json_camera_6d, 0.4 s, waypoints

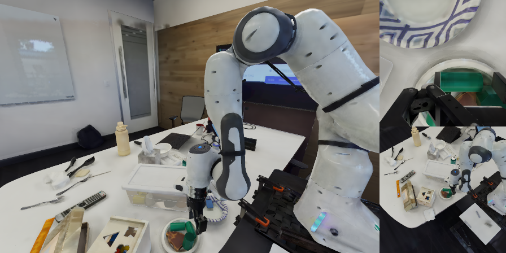R 22 396 617, -3 94 33, 36 32 -88, 69. Camera 621, 3 -95 -32
{"arm": {"position": [0.022, 0.396, 0.617], "rotation": [0.933, -0.093, 0.348, 0.359, 0.316, -0.878], "gripper": 0.069}}

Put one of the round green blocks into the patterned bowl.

{"arm": {"position": [0.020, 0.411, 0.624], "rotation": [0.934, -0.088, 0.347, 0.357, 0.319, -0.878], "gripper": 0.068}}
